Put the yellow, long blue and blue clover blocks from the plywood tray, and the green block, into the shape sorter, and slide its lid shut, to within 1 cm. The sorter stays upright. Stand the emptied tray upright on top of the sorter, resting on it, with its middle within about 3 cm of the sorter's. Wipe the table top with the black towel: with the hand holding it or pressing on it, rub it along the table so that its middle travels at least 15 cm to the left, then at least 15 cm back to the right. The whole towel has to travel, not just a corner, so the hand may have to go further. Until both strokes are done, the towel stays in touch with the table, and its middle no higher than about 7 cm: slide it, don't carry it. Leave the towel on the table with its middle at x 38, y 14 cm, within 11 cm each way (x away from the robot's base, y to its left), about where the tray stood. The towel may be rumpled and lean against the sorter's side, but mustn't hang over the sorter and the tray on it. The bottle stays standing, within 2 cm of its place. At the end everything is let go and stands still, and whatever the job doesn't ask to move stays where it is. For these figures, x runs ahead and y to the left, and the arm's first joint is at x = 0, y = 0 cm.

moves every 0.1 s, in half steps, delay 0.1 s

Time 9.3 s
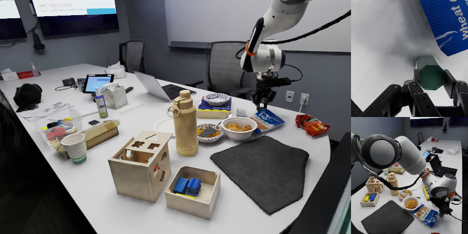C524 R608615501500600501401500485037e598478407

R492392501
R490370496
R488360486
R472382459494502496490
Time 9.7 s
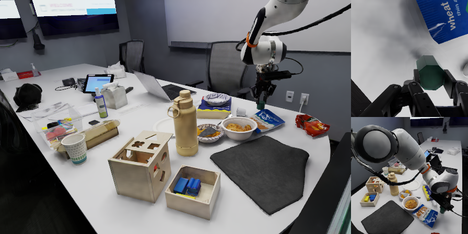C524 R606604503498600503401499485037e598472404

R457406438494506496490
R429434406493510494490
R408450382493514494490
R394454369495516493490
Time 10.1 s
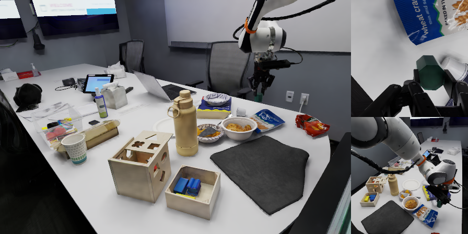C524 R597592493497600500401497486037e595459396

R388454367500518494490
R390450366501518493490
R393446367502520495490
R396446370502520495490
